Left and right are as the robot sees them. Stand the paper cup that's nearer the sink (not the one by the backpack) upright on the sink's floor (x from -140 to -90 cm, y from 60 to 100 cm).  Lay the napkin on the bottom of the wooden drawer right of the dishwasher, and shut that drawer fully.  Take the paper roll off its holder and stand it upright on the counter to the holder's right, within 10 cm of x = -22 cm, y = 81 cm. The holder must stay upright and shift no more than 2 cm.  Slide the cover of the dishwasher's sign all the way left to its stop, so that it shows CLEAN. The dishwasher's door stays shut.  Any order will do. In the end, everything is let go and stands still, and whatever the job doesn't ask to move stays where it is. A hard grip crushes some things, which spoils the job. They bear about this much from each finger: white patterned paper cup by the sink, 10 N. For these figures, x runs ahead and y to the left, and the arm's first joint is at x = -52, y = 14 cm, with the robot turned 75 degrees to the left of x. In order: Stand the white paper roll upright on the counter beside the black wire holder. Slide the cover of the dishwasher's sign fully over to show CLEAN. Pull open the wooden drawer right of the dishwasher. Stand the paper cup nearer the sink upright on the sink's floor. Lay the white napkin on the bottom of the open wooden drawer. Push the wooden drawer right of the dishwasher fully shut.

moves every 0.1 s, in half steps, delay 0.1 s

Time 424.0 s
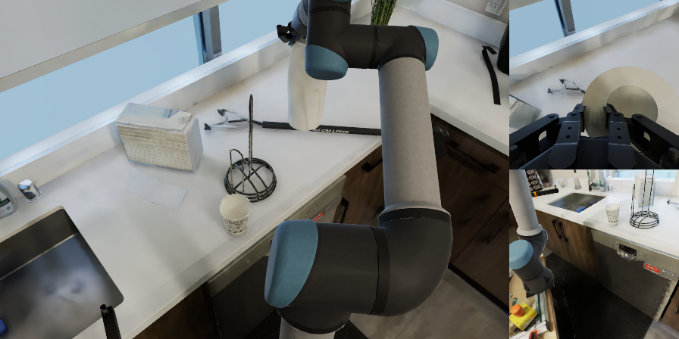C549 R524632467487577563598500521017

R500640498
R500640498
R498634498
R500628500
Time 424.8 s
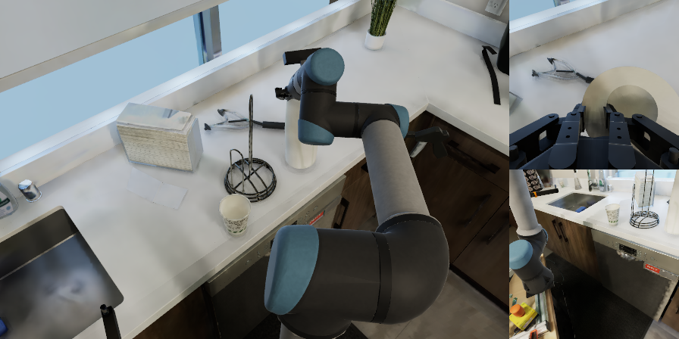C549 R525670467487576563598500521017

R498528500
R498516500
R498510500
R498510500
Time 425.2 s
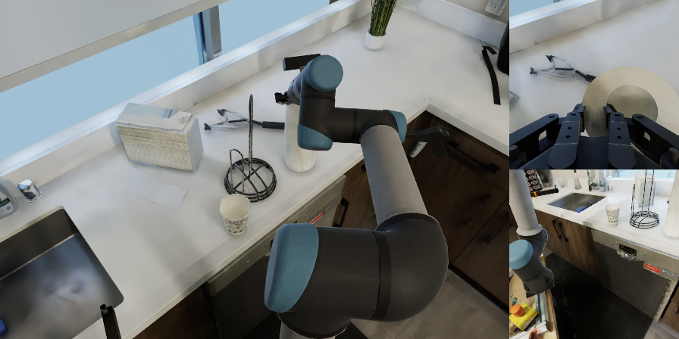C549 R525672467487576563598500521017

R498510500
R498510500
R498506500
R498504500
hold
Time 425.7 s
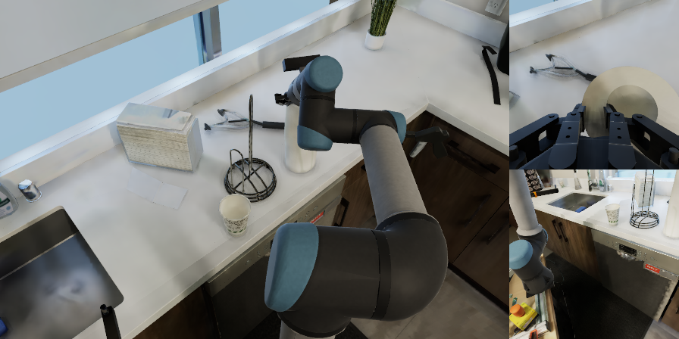C549 R525673467487577563598500521017

hold
R500500500500500500526
R500500500500500500526
R500500500500500500526
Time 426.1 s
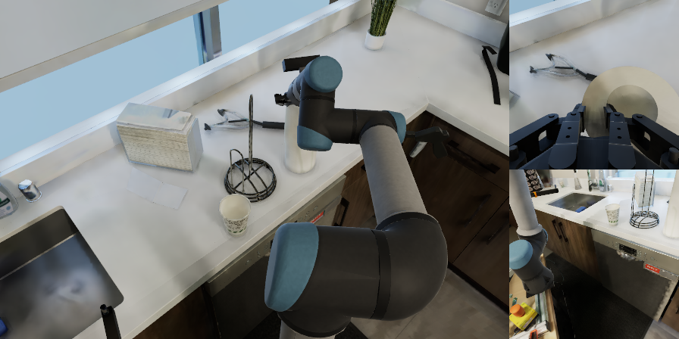C549 R525673467487577563598500521025

R500500498500500500517
R500500498500500500505
hold
hold
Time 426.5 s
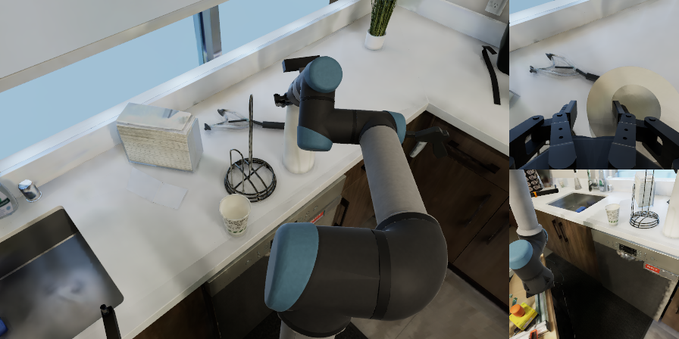C549 R525674467487577563598500521042

hold
R501488492
R504478483
R507454463
R511438448
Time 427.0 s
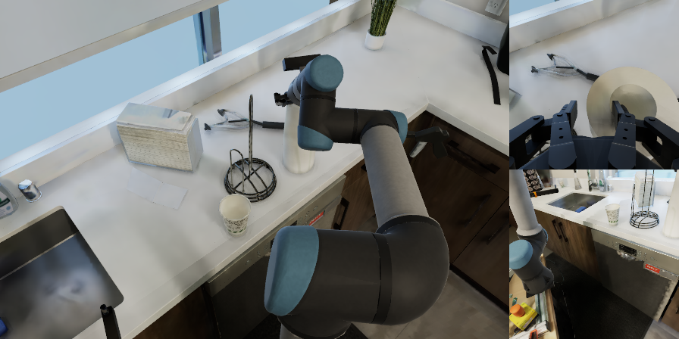C549 R525670464486577563598500521042

R531440433
R549454431
R581486425502498500500
R600506420502496500500
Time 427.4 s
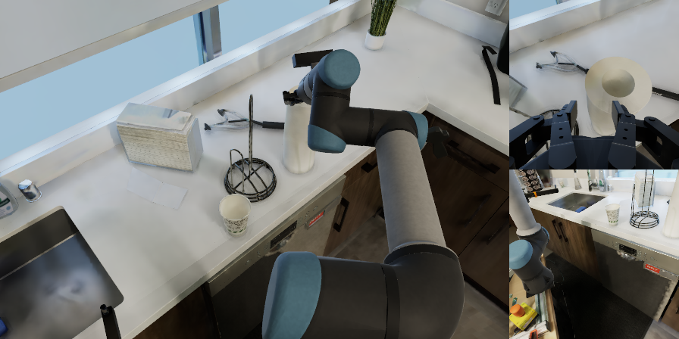C549 R532661452486576563598500521042

R616522418502494500500
R616522418
R613524420502494500494
R611526421502496500494
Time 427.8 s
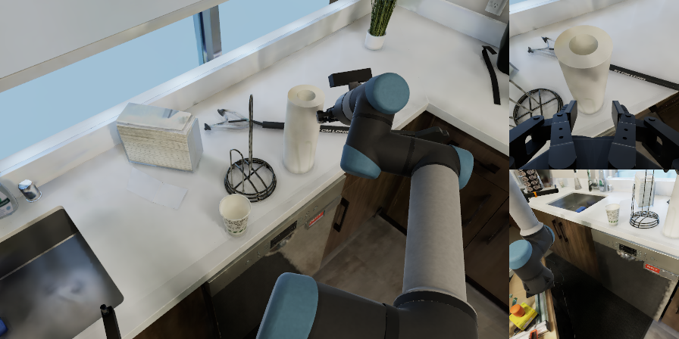C549 R553666437484576563597500525041

R602538430504494501493
R595548437504496501500
R577568454506494501494
R566580463506494501500
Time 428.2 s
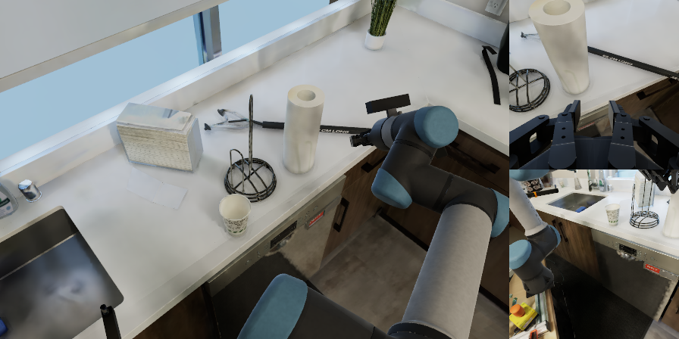C549 R570674425481574565596500528034

R548602480506492503492
R537614489506492503495
R524630501509492505491
R519636504509494505494
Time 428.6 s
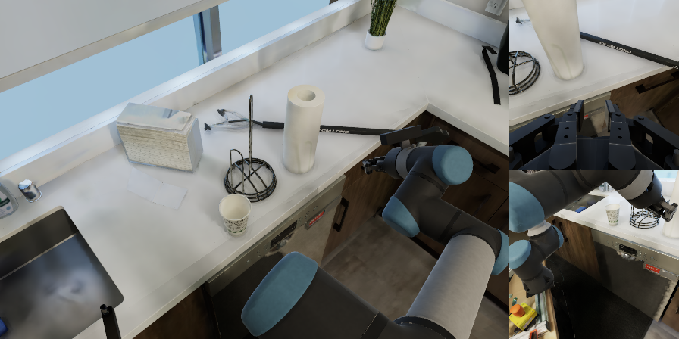C549 R577694423476570567594500534025

R517642508509494505490
R517642508508494503495
R517642508511492505490
R515640508509492505495
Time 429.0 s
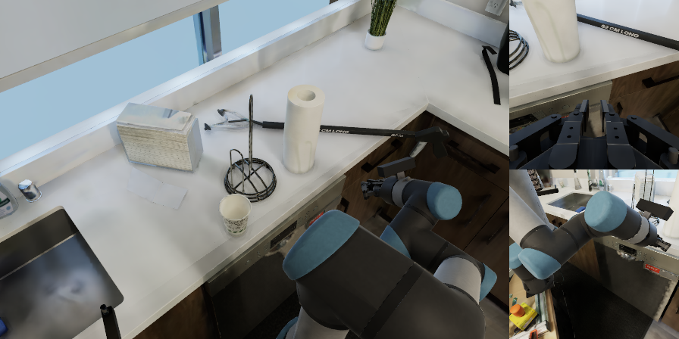C549 R580720425472565570593500538015

R515640508509492505490
R515642508509492505495
R513642510509494505490
R512640513506494503495
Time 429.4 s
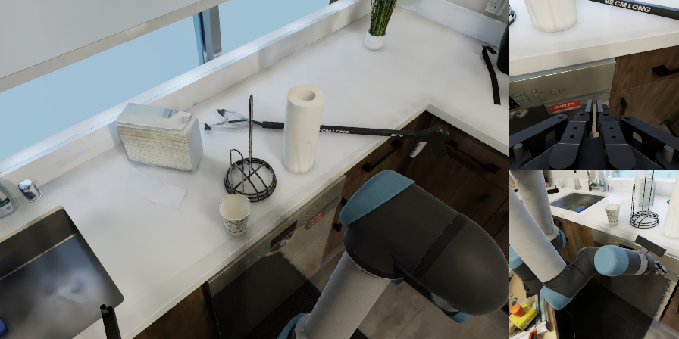C549 R582745426466560572590500543005

R503638524504496501500
R500636532
R493624539
R491610538
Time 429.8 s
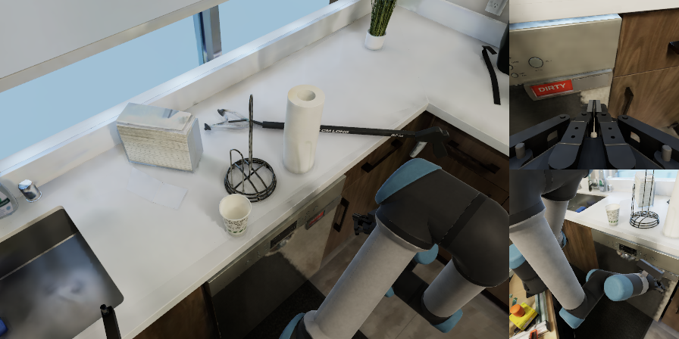C549 R582770432464558573589499545001

R492578529
R496552519
R499524508
R500512502
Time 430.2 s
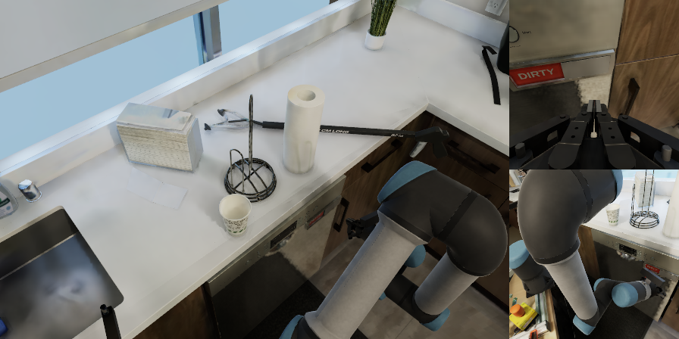C549 R581781436464558573589499545001

hold
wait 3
R500504512500500502499
R495506523
R488510548
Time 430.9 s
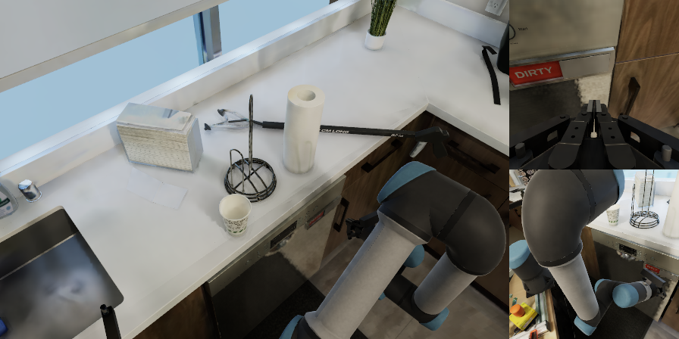C549 R580781438464558573589500545001

R482512565
R481512567
R481510557502500502499
R483506537
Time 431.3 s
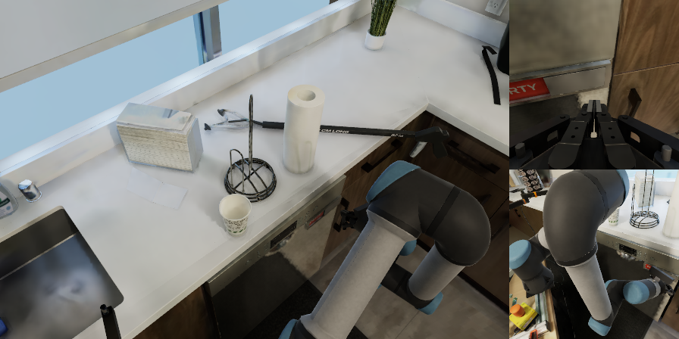C549 R577783449463558573589500545001

R485502524
R489500510
R497500504
hold
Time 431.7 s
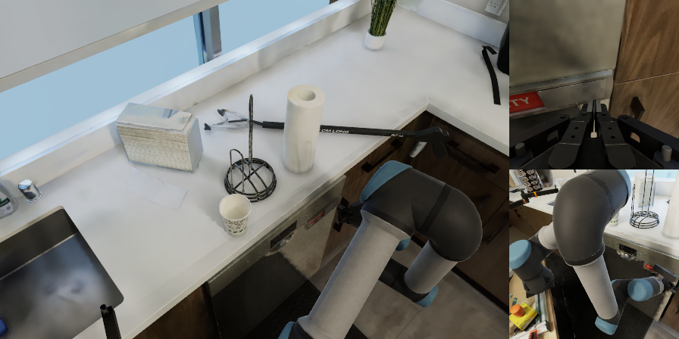C549 R575783452463557574590500545001

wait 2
R498502502
R496502503498498498499
hold
R498498502
R499496504
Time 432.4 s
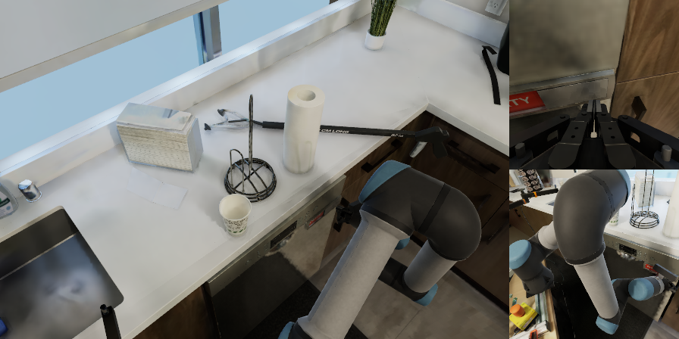C549 R575784452463558573589500545001

R499496504
R497498504
R497498504
R497498504
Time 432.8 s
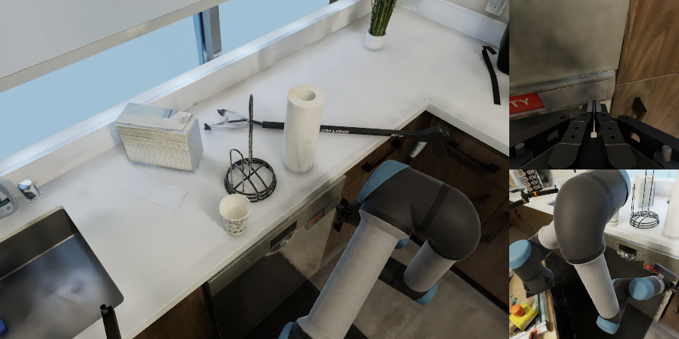C549 R574784452463558573589500545001

R499498504
R497498504
R500500500
hold
hold
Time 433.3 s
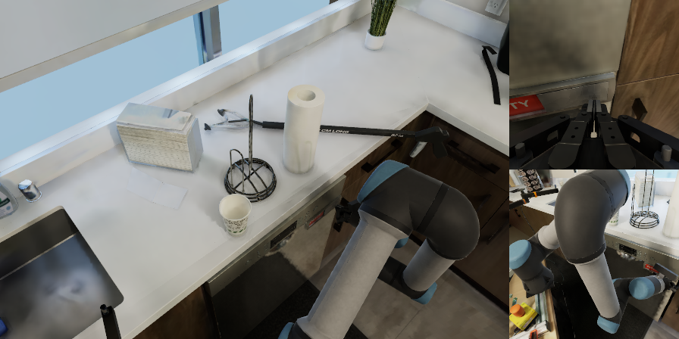C549 R575784453463558573589500545001

hold
R491498495
R485500490
R471500478
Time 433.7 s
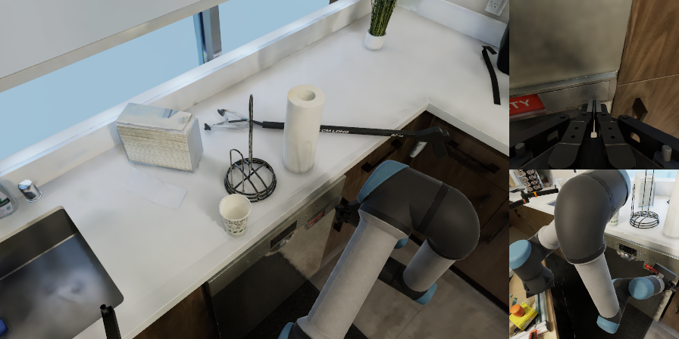C549 R573784452463558573589500545001

R464498471
R457498463
R457498465
R457498465
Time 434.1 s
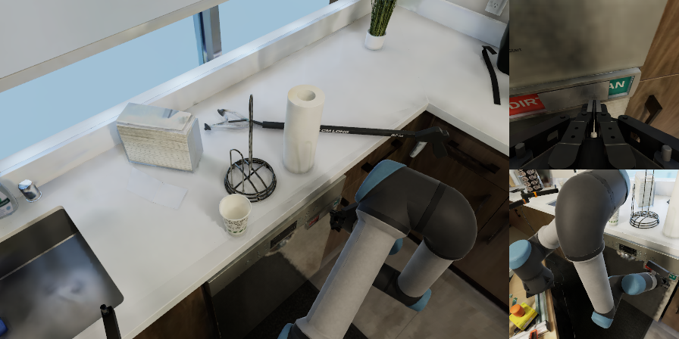C549 R567784446463558573589500545001

R457496465
R464496471
R473496477
R480498485
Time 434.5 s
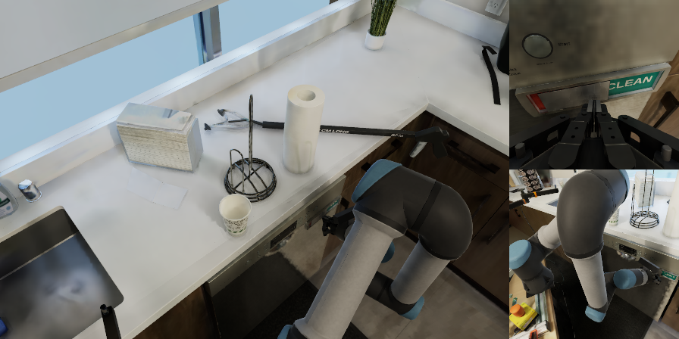C549 R560784440463558573589500545001

R480498485
R482498486
R482498486
R489498491
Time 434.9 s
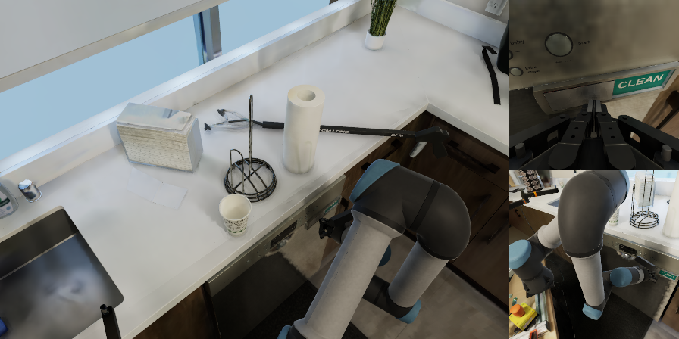C549 R558784438463558573589500545001

R491500495
R496500499
R496500499
R496500499
R496500499
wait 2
R506500487
R515500478
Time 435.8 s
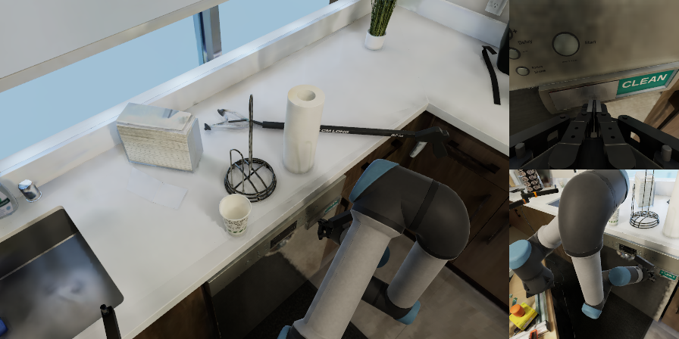C549 R557784437463558573589500545001

R540496468503498496499
R561492470509496489499
R590482506522490471514
R605474543533486457510
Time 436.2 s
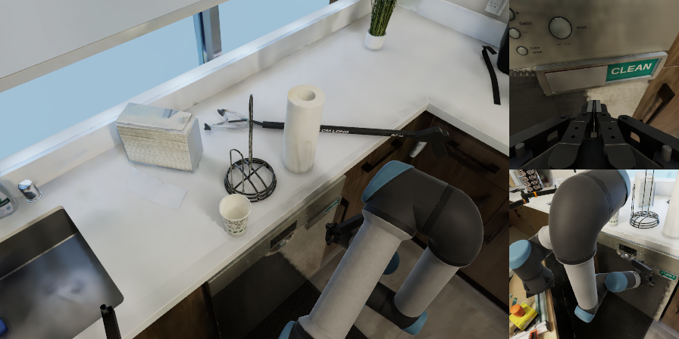C549 R567783433465557575588491547002

R614468572539484446518
R616468571539484444506
R615470576541484442517
R613472578541482442510
